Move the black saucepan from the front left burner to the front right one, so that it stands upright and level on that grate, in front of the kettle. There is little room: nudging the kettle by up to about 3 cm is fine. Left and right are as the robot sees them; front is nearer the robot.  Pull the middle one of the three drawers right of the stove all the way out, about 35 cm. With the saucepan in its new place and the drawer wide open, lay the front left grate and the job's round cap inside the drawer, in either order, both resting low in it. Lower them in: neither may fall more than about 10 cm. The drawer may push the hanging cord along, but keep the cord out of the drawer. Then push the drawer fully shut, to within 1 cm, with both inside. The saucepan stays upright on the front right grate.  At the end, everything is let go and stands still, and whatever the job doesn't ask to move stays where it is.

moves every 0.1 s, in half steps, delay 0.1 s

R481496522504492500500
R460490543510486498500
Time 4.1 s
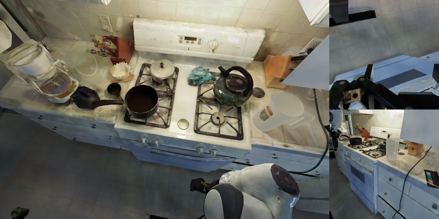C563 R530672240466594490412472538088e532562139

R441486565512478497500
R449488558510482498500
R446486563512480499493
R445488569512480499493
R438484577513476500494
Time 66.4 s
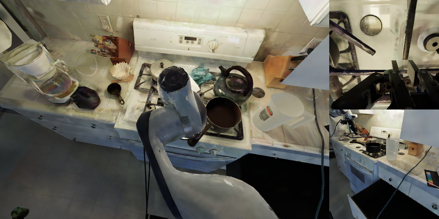C563 R508653324506596529402500518021e529569190

R572484463502494501540
R578484461502494501540
R562484467503494499540
R564484466503494499540
R567482465503494499540
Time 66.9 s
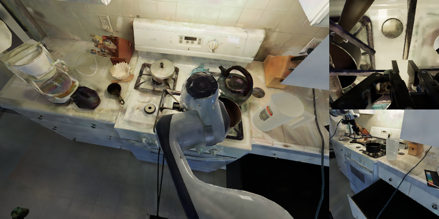C563 R522652319506596529402500519021e532566184

R575482462502492501540
R561482469503492499540
R564484466504494500540
R566484462504494500540
R572486459504494500540
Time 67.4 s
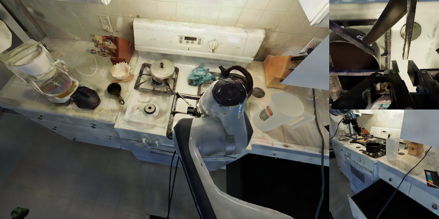C563 R536651313505596529402500518021e534564177

R558486465503494499540
R562486463503494499540
R563488461503494499540
R569488457504492500540
R556488465504492500540
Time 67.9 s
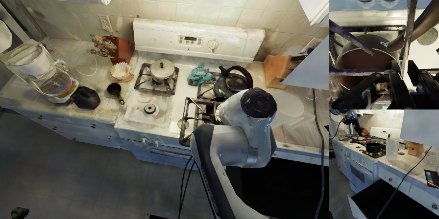C563 R549651306505596528402500518021e536562171

R558488461504494500540
R560490457503494499540
R564490453504494497540
R551490462504494497540
R554490459505494498540
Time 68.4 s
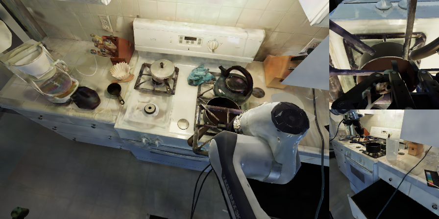C563 R563652298505596528402500518021e537561166

R556492456504494500540
R563494450504494500540
R550492459505494498540
R553492457505494498540
R553492457505494498540
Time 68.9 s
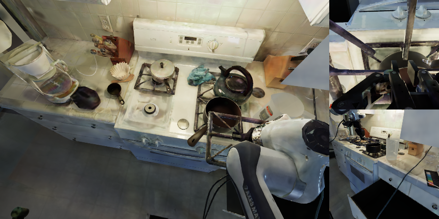C563 R575654289505596528402499518021e538561160

R560494451505492498540
R551492462505494498540
R555496462504494497540
R557498463504494497540
R563502461506494496540
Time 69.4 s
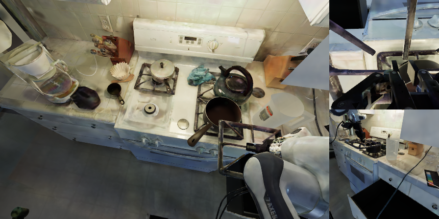C563 R586656280504596528402499518021e539560156

R552498469506494496540
R556502469506494496540
R558506470505494498540
R566510467505494498540
R555506477504494497540
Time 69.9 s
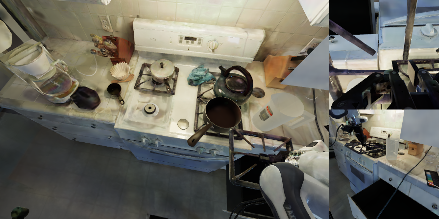C563 R598661271504596529402498518021e540561155

R559512479504494495540
R563518483504494495540
R570526482504494495540
R561522489502494496540
R567528489502496496540
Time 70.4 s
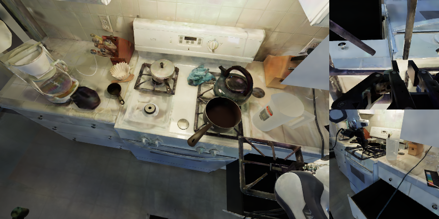C563 R609666264503596529402498518021e542561156

R568532492502496496540
R576536494503494495540
R565528497503494495540
R569530499501494494540
R572532501502494496540
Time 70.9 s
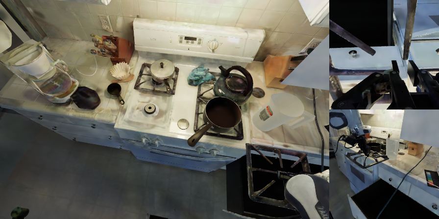C563 R619675258503595530402498518021e545562161

R581536501502494496540
R573528505503494495540
R578532503501496494540
R578536503501496494540
R583542501500494496540
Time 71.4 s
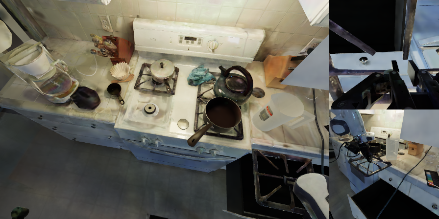C563 R630683254503595530402498518021e549564170

R573532503500494496540
R576538502500494496540
R576542502500494496540
R581550502502494496540
R568540505502494496540
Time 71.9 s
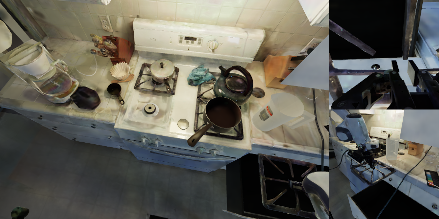C563 R641692251504595530402498518021e555568179

R558554507502494496540
R550564512502494496540
R543578516502494496540
R536564517501494498540
R529572518501494498540
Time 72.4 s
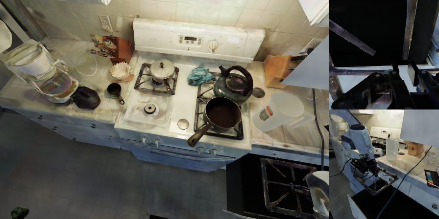C563 R648705248504596529402499518021e561574188

R524576520504494497540
R518584522504496497540
R513570519504496497540
R511576518503496499540
R511580518503496499540
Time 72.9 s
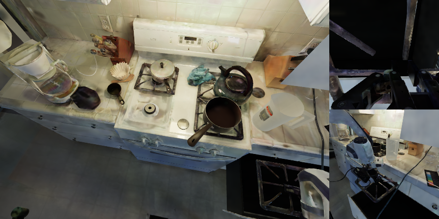C563 R650719249505596529402500518021e567581196

R513588519503496499540
R512572517503496499540
R513578515503496499540
R510582516505496498540
R510592516505496498540
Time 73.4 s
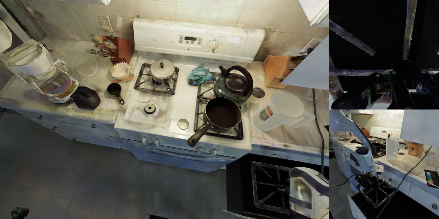C563 R650733249505596528402500517021e573589201

R508576515504496500540
R508582515504496500540
R508586517504496500540
R508594517504496500540
R506580516504496500540
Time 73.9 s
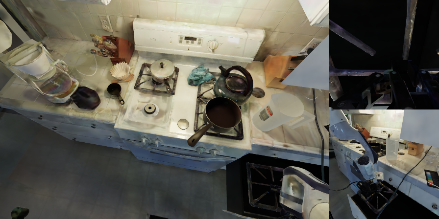C563 R651748250505596529401500517021e580599205

R505584522504498500540
R506586529504498500540
R506594538504498500540
R504578533504498500540
R506582540504498500540
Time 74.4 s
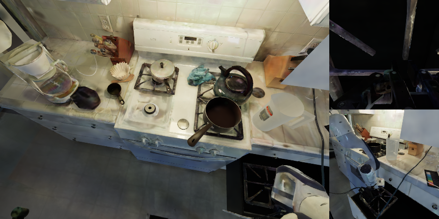C563 R652763252505596528401500516021e585611208

R505584546504498500540
R508588554504498500540
R507576547504500500540
R504582544504500502540
R502590543502502501540
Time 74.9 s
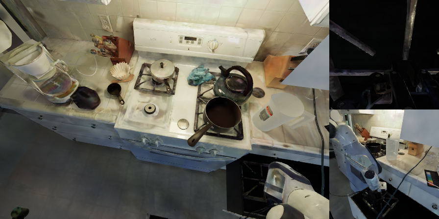C563 R653775259505595530401501514021e588625212

R501600545502502501540
R498586537501502503540
R497594530501502503540
R498600523501502503540
R499596517501500503540
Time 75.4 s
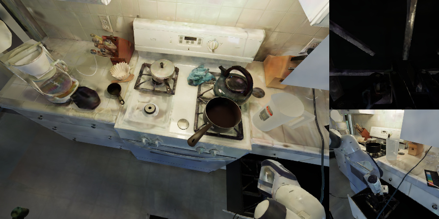C563 R654788265505595530401501515021e588639214

R497604512499500502540
R495604506501500503540
R494598504501502503540
R495584502501502503540
R495572502501502503540
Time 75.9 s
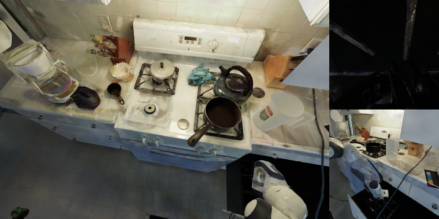C563 R654803266506595530401501515021e587654213

R496562500501502503540
R496554498501502503540
R495548497500502504540
R494546495500500504540
R492544494500500504540
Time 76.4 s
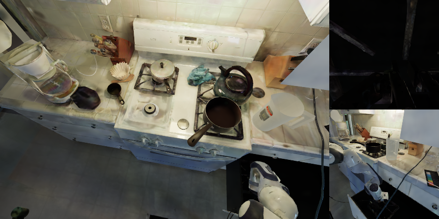C563 R655809267507595531401502515021e586662212

R488544492499500506540
R486544491499500506540
R486542491499502506540
R485536491499502506540
R485530491499500506540
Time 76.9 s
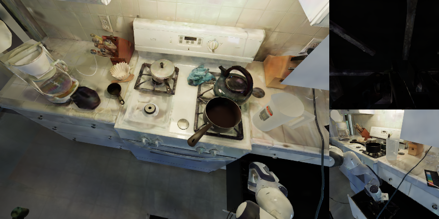C563 R655812268507595531401502515021e586667211

R485526491499500506540
R485524491499500506540
R485524491499500506540
R485522489499500506540
R491516491498502504540
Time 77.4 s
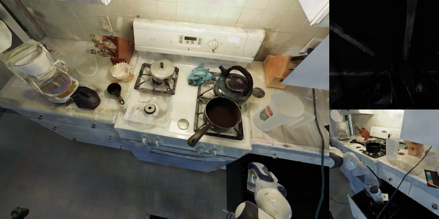C563 R654814267505595530401501515021e585668210

R496508494501502503540
R501502498500500500540
R498502499500500500540
R498502499500500500540
R497502501500500500540
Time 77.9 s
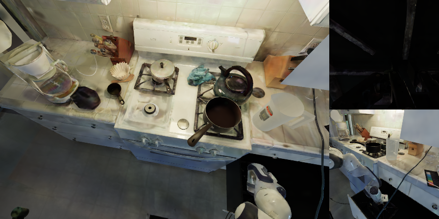C563 R654815266505595530401500515021e586669210

R496502500500500500540
R496502500500500500487
R496502500500500500487
R496502500500500500487
hold
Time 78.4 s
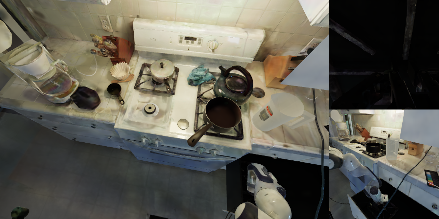C563 R654815267505595530401500516021e586669210

hold
hold
hold
R495506491
R493508486
R500500500500500500500
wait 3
R499470497
R499440493
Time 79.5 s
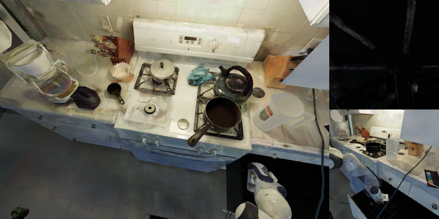C563 R655814268506595532401501516008e586667210

R494406480
R487380465
R479358441497498505500
R469344424495498506500
R466380431494498508500
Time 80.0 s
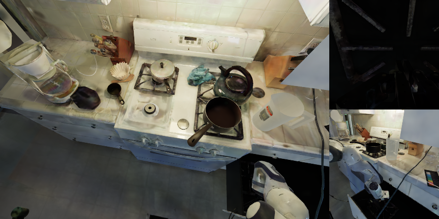C563 R658794264508595531401503516008e590647210

R458374430494498508500
R455368430494498508500
R455350435495498506505
R459332441496500505505
R465368453497500505508
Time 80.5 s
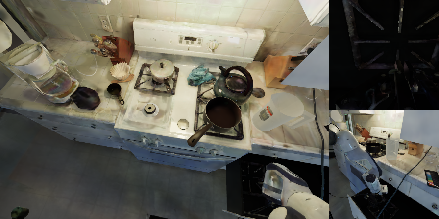C563 R655774257506595529401502516013e590624208

R464364459496500505500
R461362464495498506500
R463348470495500506505
R463332476495502506505
R458324481495502506510
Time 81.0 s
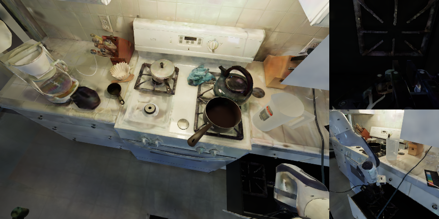C563 R653749254506596528401503514021e582602204

R455322483495502506505
R446324488497508507508
R439328494497512507500
R429336505498524508500
R422340512498532508500
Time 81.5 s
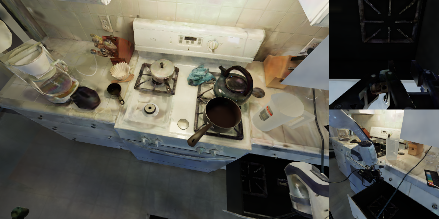C563 R648718256507596525402503517031e566582197

R412348523501538507500
R408354527501542507500
R406358531501542507500
R408360532503544508500
R410360531504544506500
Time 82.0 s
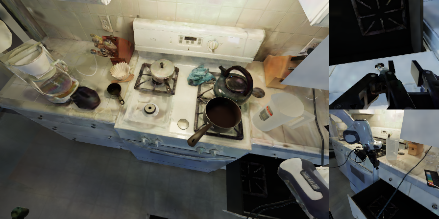C563 R634691265513597523408503539031e552569184

R413360530504544506500
R412364532501544507500
R411366534501546507500
R406376540502546505500
R403384547500548504500
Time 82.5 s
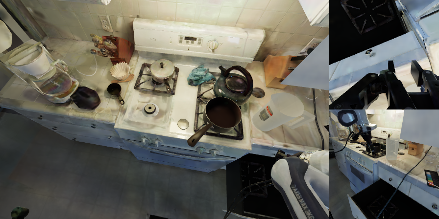C563 R617666274517596521421501561031e546563169

R408408545498546504500
R419430541498546504500
R436450534496542503500
R439464531496544503511
R436470532496546503511
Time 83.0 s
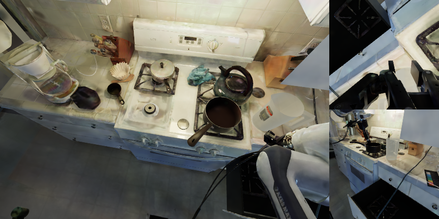C563 R600653283520596518438499578032e542561164

R441476532496544503509
R437482537495544502506
R435488540495544502506
R437492541496542500505
R433498544494542499507
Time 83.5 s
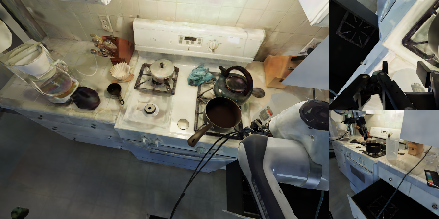C563 R585649289522597513459497591048e540562167

R432500546494544499507
R432502546494544499505
R429502548496544500506
R429502548496544500506
R429502548496544500506
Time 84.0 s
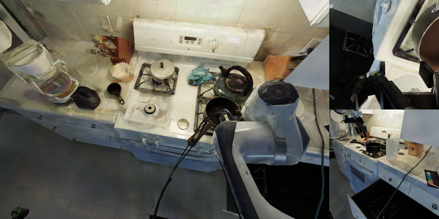C563 R570649297524597507482497598061e537563175

R426500549495544502506
R423502550495544502506
R422502549495544502505
R417504550494544504506
R413504550494544504506
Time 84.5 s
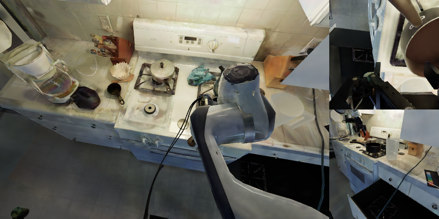C563 R556649304527596501506497600068e534567185

R412504552495544506505
R409506552495544506506
R407508552495544506507
R410508551495544506505
R409516552495546506507
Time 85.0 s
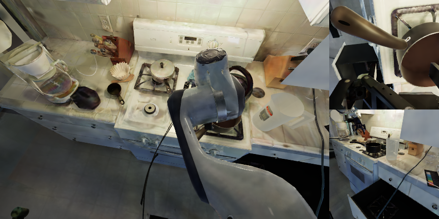C563 R541650312525597495530497595080e529573196

R409524552495548506507
R423526546496542505505
R430544545496538505500
R436560543497536507500
R436570543497536507500
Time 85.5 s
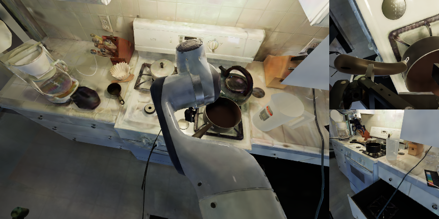C563 R528655320522597490552497585086e525582207

R446582539497534507500
R455590534497530507500
R462592529497528505500
R470574526499522506500
R474566523499520506500
